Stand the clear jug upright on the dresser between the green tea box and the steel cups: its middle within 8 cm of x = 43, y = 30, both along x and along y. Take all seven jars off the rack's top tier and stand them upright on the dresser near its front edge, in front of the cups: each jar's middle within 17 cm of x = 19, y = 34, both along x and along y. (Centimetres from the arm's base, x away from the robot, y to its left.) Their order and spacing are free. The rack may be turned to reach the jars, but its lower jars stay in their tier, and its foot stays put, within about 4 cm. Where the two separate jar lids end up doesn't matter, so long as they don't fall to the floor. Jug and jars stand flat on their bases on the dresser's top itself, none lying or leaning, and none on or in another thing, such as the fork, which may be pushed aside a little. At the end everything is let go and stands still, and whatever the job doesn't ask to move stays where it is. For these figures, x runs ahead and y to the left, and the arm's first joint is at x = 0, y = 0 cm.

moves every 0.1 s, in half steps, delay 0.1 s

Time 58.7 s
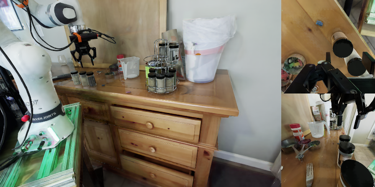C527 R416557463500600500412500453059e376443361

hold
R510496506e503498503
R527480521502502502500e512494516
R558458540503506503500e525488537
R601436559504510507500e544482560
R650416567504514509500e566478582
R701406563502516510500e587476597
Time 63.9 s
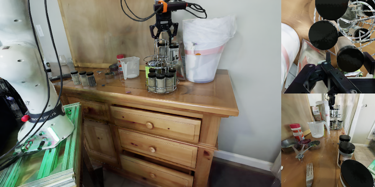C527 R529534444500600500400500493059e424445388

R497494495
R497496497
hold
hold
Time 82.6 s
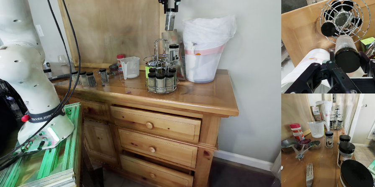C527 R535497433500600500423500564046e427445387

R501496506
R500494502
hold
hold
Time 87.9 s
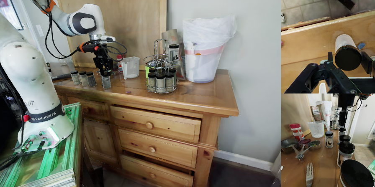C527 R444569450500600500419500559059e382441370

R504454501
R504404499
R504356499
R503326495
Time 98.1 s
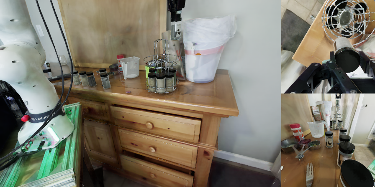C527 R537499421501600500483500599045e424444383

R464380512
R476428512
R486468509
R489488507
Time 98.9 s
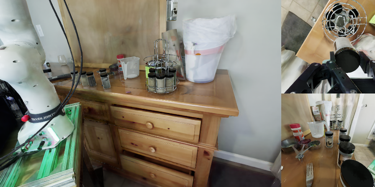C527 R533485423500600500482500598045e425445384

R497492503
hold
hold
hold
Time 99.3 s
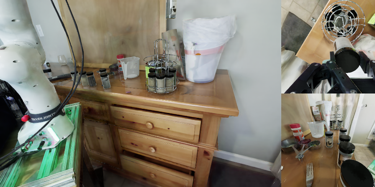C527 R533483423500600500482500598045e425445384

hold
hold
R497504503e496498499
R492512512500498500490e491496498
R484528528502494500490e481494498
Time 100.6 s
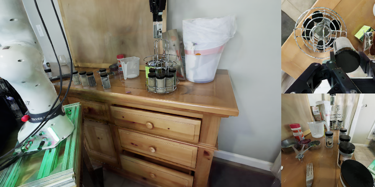C527 R517509447497600500467499594045e416442385

R332650538508484498490e385478454
R326652519505486497490e384482450
R324652501505488497490e386488448
R328648481505488495490e389492445
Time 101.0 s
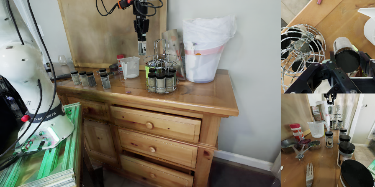C527 R498529455496600500459498591045e407440383

R336640465505490495490e393496444
R350630452505492493490e399500443
R364616442505494493490e405502443
R382600440505496493490e414504448
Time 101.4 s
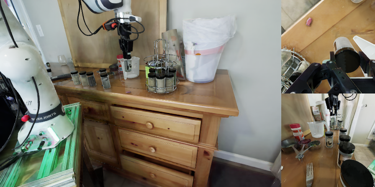C527 R473552453497600498451500587045e396439378

R400582440505498493490e423506452
R423562448505500493490e435506455
R446542459505502493490e447506463
R465522471507502494490e458506468
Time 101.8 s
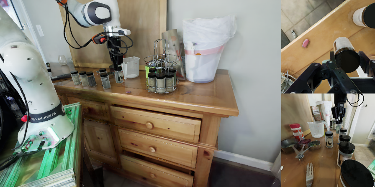C527 R462563447498600497449502586045e390440375

R479510480507502496490
R484506485507504496490
R487506489508504498490
R487506489506504499490
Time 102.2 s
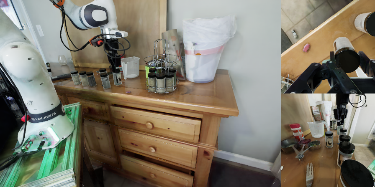C527 R461563446499600497449502586045e388440373

R487506489506502499490
R489506488
R492502490
R494500493
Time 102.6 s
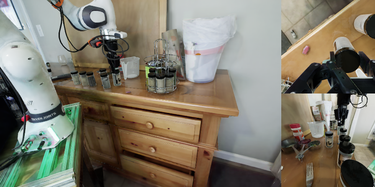C527 R459564444500600499450501587045e386440372

hold
hold
hold
R503502503
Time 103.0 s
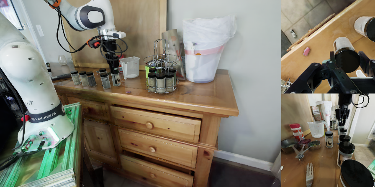C527 R459564444501600500450500587045e385440371

R503502503
R501502504
R501502504
R501502504
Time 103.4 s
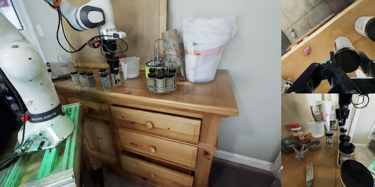C527 R459564444500600500449500586045e385440371

R503502503
R503502503
R503502503
R503518503
R503536503
R502536502
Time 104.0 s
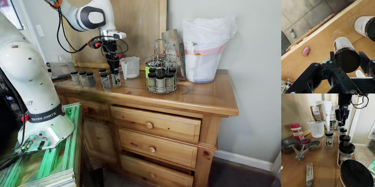C527 R459565444500600500449500586045e386440372

R500532498
R497520495498502500514
R499508494500502498512
R499502494500502498512
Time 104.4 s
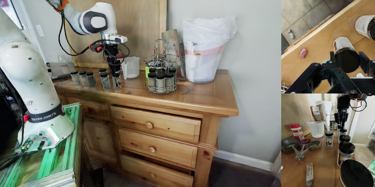C527 R459569445499600500449499586051e390440374

R499500494500502498505
R498450492
R498400492
R496354493500502498531
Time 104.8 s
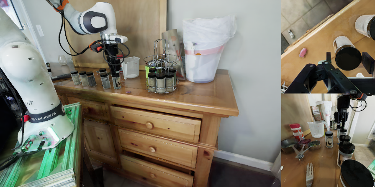C527 R460566445499600500449499586057e387440372

R496324493500500498531
R492366492500500498528
R490418490500500500519
R489468488498500502510
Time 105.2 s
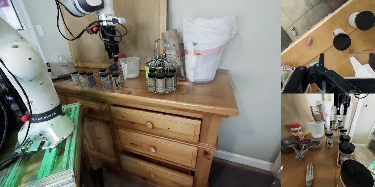C527 R460545446502600501450500587087e379442366

R489494488
R492500490
R492500492
R495500495
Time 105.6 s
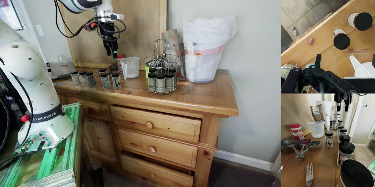C527 R460544445501600501450500587088e377442365

R495498497
hold
hold
R500496502
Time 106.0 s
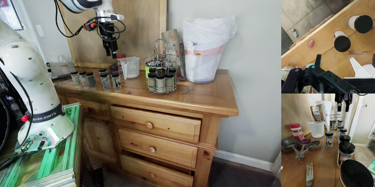C527 R459545444500600500450500587088e377442364

R502496502
hold
hold
hold
hold
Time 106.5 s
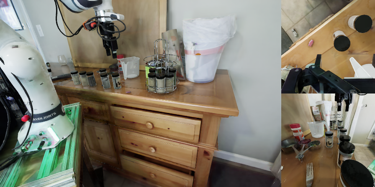C527 R459544444500600500450500587088e377442364

hold
hold
hold
hold
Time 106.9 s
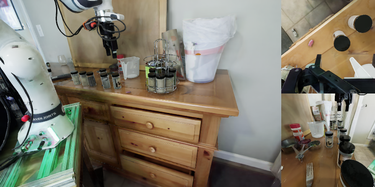C527 R459544444500600500450500587088e377442364

hold
hold
hold
hold
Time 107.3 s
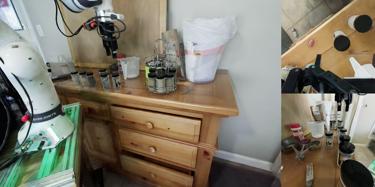C527 R459544444500600500450500587088e377442364

hold
hold
hold
hold
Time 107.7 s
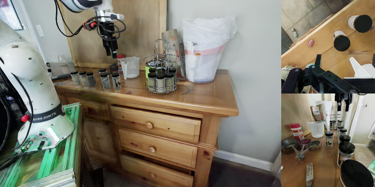C527 R459544444500600500450500587088e377442364

done
